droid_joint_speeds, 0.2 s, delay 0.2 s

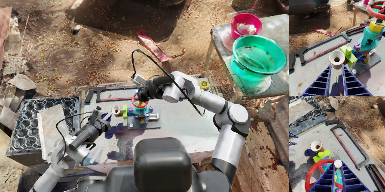R joints -88 -50 53 -97 -85 62 -83, 478 40 322, 35 61 -71, 87 -50 0, 14. L joints 8 63 7 -144 50 48 73, 391 203 246, 75 -43 -50, -50 -87 0, 25. Camera 18 17 1204, 44 -1 -90, -6 -100 -2

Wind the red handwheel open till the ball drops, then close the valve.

[-0.10, 0.12, 0.08, -0.23, 0.22, 0.02, 0.44, 0.93, 0.00, 0.00, 0.00, 0.00, 0.00, 0.00, 0.00, 0.76]
